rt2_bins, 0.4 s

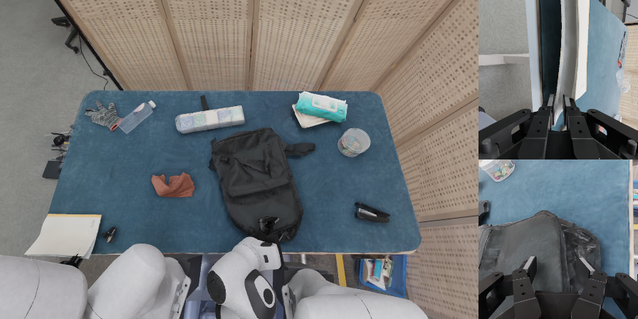R 194 -129 52, 49 -54 -69, -87 -28 -40, 51. L 41 547 43, 80 6 -60, 60 4 80, 10. Camera 134 2 851, 36 2 -93, 8 -100 0

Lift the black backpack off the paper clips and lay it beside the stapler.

0 127 128 128 128 128 129 101 127 128 127 128 128 128 185
